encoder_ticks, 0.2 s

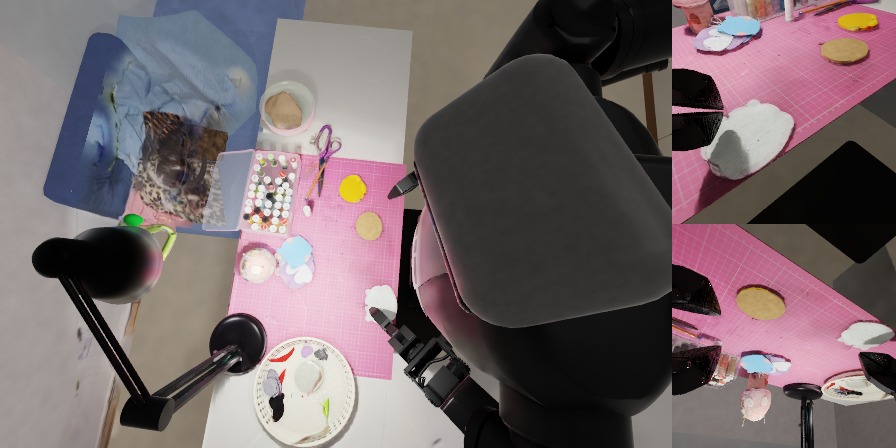R joints 86 -21 -15 -137 92 -23 -11, 96 -175 111, 65 50 -57, 44 36 82, 31. L joints 48 62 -42 -134 -82 29 -14, 122 120 35, 51 -46 -73, -54 50 -68, 0. Camera 225 61 882, 2 -19 -98, -100 -8 0
3025,1810,1873,486,3090,1786,1925,31,2596,2750,1576,524,1116,2373,1885,0

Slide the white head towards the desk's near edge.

3025,1810,1873,486,3090,1786,1925,30,2573,2746,1585,535,1140,2354,1882,0
